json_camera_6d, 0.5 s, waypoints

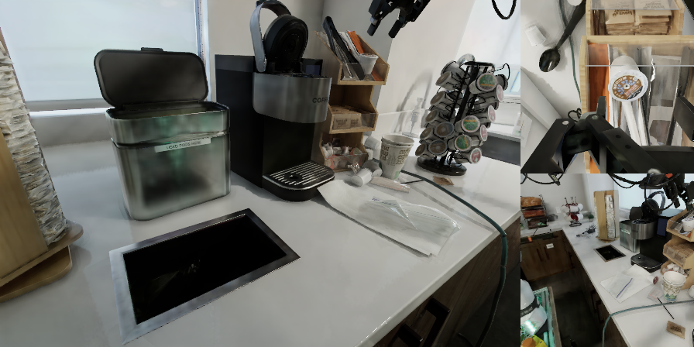R 311 -360 645, -21 55 81, -94 10 -32, 67. Camera 329, 4 -90 -42
{"arm": {"position": [0.311, -0.360, 0.645], "rotation": [0.255, 0.828, -0.500, -0.943, 0.098, -0.318], "gripper": 0.067}}

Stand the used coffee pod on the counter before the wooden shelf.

{"arm": {"position": [0.300, -0.324, 0.701], "rotation": [0.289, 0.835, -0.468, -0.944, 0.167, -0.285], "gripper": 0.067}}
